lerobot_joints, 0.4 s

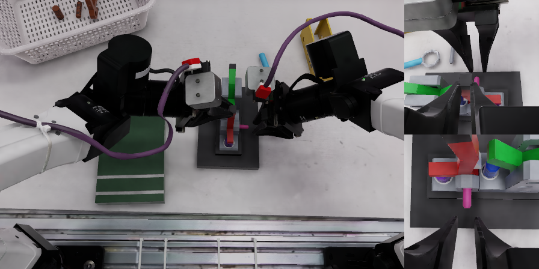R joints 23 89 47 -20 -47 -52, 254 -82 66, 2 79 -61, 100 -3 -1, 18. L joints -35 87 42 23 48 26, 254 -21 143, 6 -97 -25, -99 -3 -15, 11. Camera -3 17 690, 36 1 -93, 1 -100 -1
{"right_j1.pos": 23.1, "right_j2.pos": 88.5, "right_j3.pos": 47.3, "right_j4.pos": -19.7, "right_j5.pos": -46.9, "right_j6.pos": -51.6, "right_grip.pos": 21, "left_j1.pos": -35.2, "left_j2.pos": 87.1, "left_j3.pos": 42.1, "left_j4.pos": 23.2, "left_j5.pos": 48.4, "left_j6.pos": 25.6, "left_grip.pos": 14}

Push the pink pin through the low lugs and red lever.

{"right_j1.pos": 24.0, "right_j2.pos": 88.6, "right_j3.pos": 47.1, "right_j4.pos": -18.2, "right_j5.pos": -46.3, "right_j6.pos": -50.6, "right_grip.pos": 3, "left_j1.pos": -35.2, "left_j2.pos": 87.1, "left_j3.pos": 42.1, "left_j4.pos": 23.2, "left_j5.pos": 48.4, "left_j6.pos": 25.6, "left_grip.pos": 0}
